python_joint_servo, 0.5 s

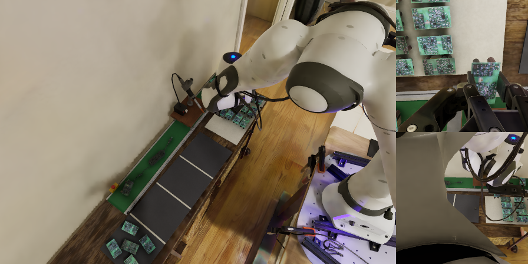R joints 9 41 -21 -119 38 160 -36, 558 -161 119, 8 -5 -100, 11 99 -4, 31. Camera 311 430 993, 27 -43 -86, -85 -53 0
arm.servo_j([0.166, 0.712, -0.373, -2.077, 0.664, 2.798, -0.622])
arm.gripper.move(0.031)

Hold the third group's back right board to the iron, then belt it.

arm.servo_j([0.005, 0.713, -0.347, -2.034, 0.676, 2.746, -0.730])
arm.gripper.move(0.000)
